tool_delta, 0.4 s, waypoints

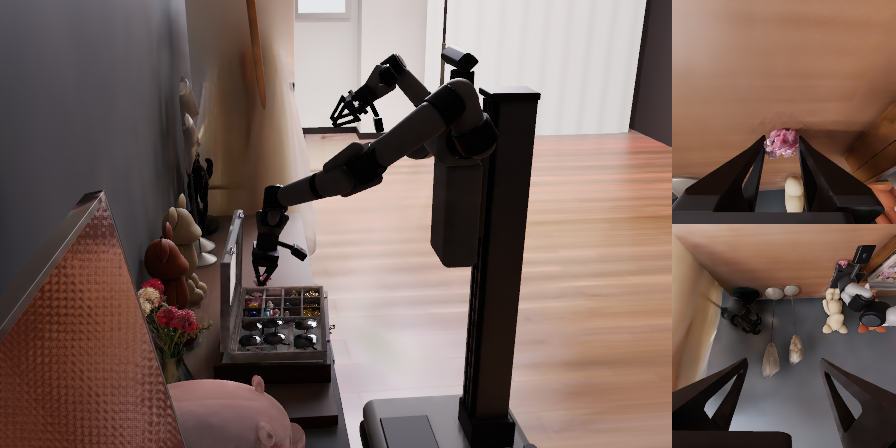R -2 439 2063, -78 62 -8, 8 -2 -100, 89. L -201 815 1796, -18 98 -8, 13 -6 -99, 39. Camera 838, 0 34 94, 100 0 0

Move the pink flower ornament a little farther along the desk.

L500501501500500500517
